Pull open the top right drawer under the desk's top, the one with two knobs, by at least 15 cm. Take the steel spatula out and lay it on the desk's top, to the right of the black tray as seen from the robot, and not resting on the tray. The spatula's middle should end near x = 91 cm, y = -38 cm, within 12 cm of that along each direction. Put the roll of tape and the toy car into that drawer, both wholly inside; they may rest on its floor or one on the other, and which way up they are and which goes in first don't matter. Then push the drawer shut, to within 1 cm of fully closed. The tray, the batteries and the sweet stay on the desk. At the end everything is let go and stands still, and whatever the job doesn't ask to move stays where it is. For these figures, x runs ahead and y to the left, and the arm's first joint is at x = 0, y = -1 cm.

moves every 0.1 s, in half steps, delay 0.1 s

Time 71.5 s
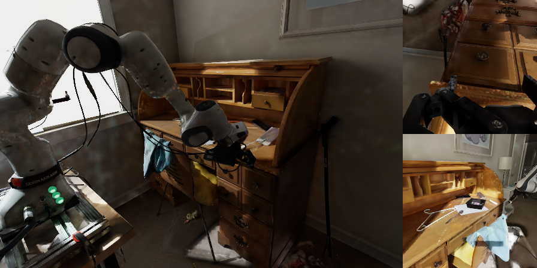C522 R538617433543587522431517570085e429489396

R467492477495502503500
R469492481495502503500
R471494488
R476500495
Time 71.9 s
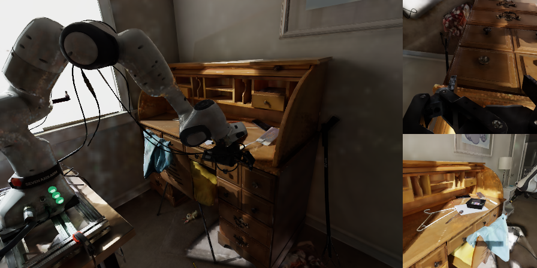C522 R536616431543588520431518570085e428487396

R483504501
R493508502
R502508501
R507506501
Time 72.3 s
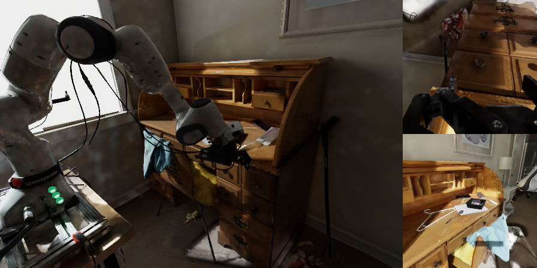C522 R532615430542589519431517570085e427484397

R507504501
R509504502
R509504502
R509504502
R509504502
R509504502
R509504502
R507504504
R506502502
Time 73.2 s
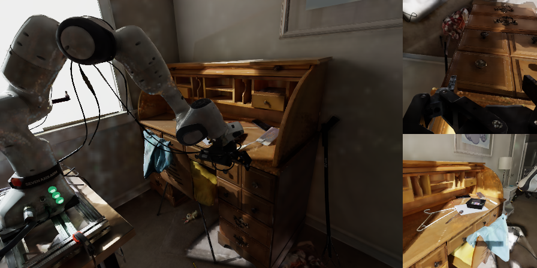C522 R533616430542589519431518570085e427485397

hold
hold
hold
hold
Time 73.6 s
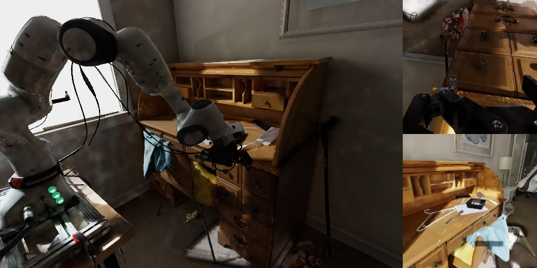C522 R534616430542589519431518571085e427486397

hold
hold
hold
hold
